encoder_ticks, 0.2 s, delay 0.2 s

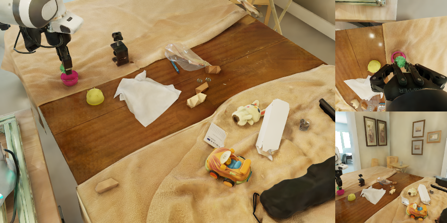R joints 21 2 25 -152 -4 154 49, 289 306 70, 0 0 -100, -2 100 0, 27. Camera 223 -638 777, 30 63 -72, 90 -43 0
2284,2068,2335,313,2000,3796,2607,27

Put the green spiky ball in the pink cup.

2284,2107,2325,309,1964,3838,2635,0
